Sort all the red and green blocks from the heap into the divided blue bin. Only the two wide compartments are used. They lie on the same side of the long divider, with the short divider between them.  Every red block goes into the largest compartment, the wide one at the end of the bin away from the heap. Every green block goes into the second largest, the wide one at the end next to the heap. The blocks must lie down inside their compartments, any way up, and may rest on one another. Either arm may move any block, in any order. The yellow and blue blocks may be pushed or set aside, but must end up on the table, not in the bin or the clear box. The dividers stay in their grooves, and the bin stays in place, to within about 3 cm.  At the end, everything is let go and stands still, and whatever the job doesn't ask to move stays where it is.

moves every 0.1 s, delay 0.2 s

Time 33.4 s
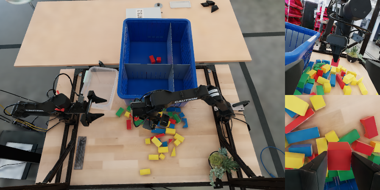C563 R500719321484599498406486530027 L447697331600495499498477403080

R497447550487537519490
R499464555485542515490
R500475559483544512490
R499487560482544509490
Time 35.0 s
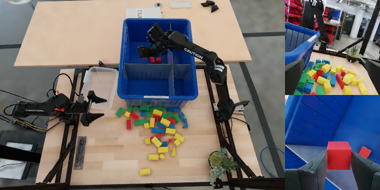C563 R498702417447581527583542537027 L447697331600495499498477403080

R504568523489508494490
R501560516493504496490
R496551510495501498490
R495535506
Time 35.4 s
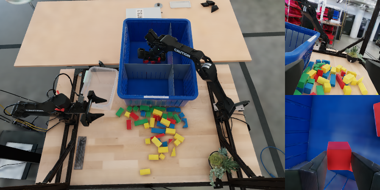C563 R500728428458589520591540515027 L447697331600495499498477403080

R495524504
R497512502500501500514
R499503500501500500514
R500500500501500500511
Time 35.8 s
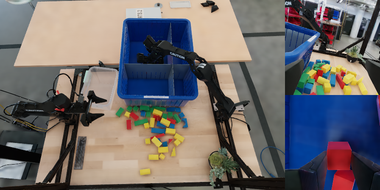C563 R498742430459590517591539514028 L447697331600495499498477403080

hold
hold
hold
hold
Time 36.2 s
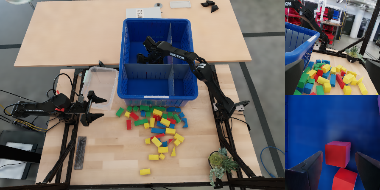C563 R498742430459590518591539513039 L447697331600495499498477403080

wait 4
R506488497
R512476495
R508457490502499503490
R501446488504498505490
R494436481508494507493
R492431475510490508500
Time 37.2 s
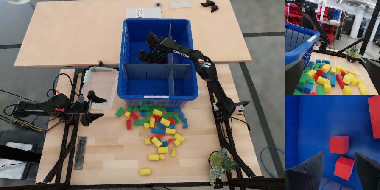C563 R501733428458589519591540514036 L447697331600495499498477403080

R497435465514485504500
R504441458516481500500
R509457446513480496500
R511469437510480493500
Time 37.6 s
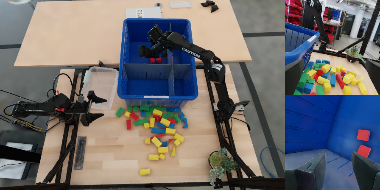C563 R499704416446581524582544536030 L447697331600495499498477403080

R512485431507479490500
R513494427505477488500
R514500426507472485500
R514502426510469484500
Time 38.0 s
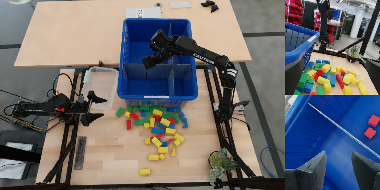C563 R504692391447583519571530564030 L447697331600495499498477403080

R514505427514463484500
R514507427516460485500
R515511428517458486500
R516515429516457486500
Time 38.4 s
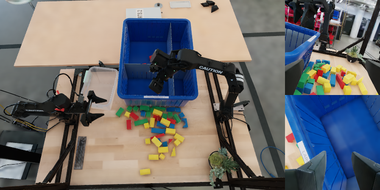C563 R510692361459591510537507593030 L447697331600495499498477403080

R517527436511461485500
R518537440508466484500
R518549447504472484500
R518555451501477484500
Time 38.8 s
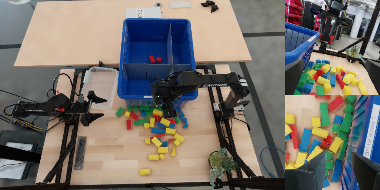C563 R517700334472596508480486597030 L447697331600495499498477403080

R519558456499481486500
R520558457499483488500
R518553462499486491500
R515546467498489494500
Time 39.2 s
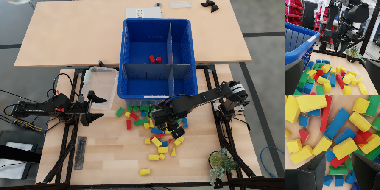C563 R525722315491599504448492585030 L447697331600495499498477403080

R511534476498492496500
R508525482499494498500
R504512491
R502505497
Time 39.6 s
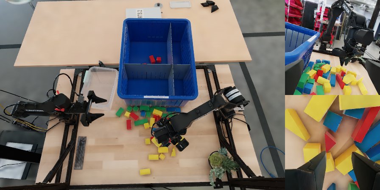C563 R531739303498600501436498577030 L447697331600495499498477403080

hold
hold
hold
hold
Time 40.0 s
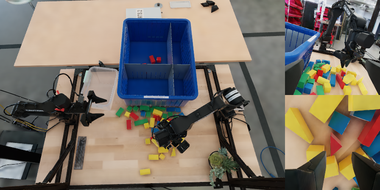C563 R532741302499600501435498576030 L447697331600495499498477403080

R501509499
R501518499
R500523499
R500524500
R499521500
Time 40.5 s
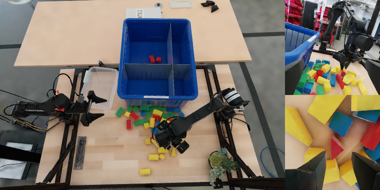C563 R532744301498600501435498576030 L447697331600495499498477403080

R500518500
R499510501500500500478
R500504501500500500478
R500500500500500500487
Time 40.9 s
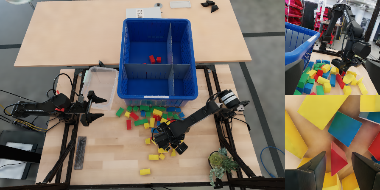C563 R532753301498600501435498576025 L447697331600495499498477403080

R500500501500500500490
R500500500500500500490
R500499500500500500490
hold
